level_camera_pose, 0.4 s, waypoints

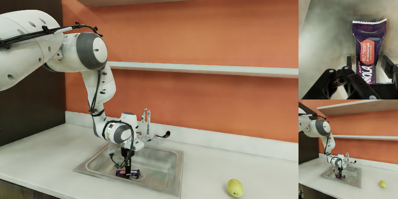R -92 540 734, 0 100 1, -19 -1 98, 54. Camera 551, 1 16 99, 100 -6 0
R477635433500600501481499598054

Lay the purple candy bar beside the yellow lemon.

R477633433501600500481500598000
